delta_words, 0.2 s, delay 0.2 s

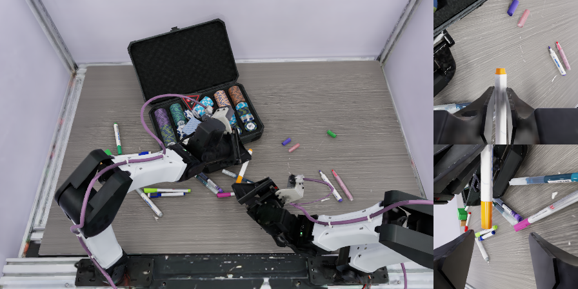R 46 872 355, -33 37 87, 48 86 -18, 63. L 56 856 462, 66 56 51, 74 -61 -28, 12. Camera 951, -3 86 50, 100 3 0

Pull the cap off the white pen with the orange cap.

R left 9 up 11 away 19 tipaway 1 cw 1 tipleft 2 open 1 L left 1 near 2 tipaway 0 close 12
